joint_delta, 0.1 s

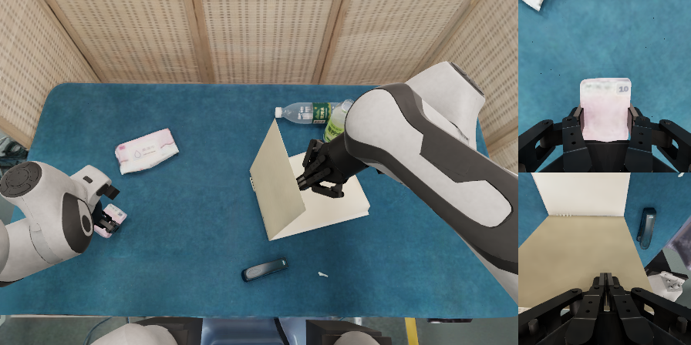R joints 25 -20 -18 -147 32 117 18, 366 -87 272, -18 55 -82, -95 -32 0, 1. L joints 40 1 -15 -165 0 165 13, 320 397 58, 0 0 -100, -54 -84 0, 45. Camera 153 6 883, 36 -1 -93, 3 -100 2

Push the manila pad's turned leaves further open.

R502494504497501503506499 L499500500500500500500460
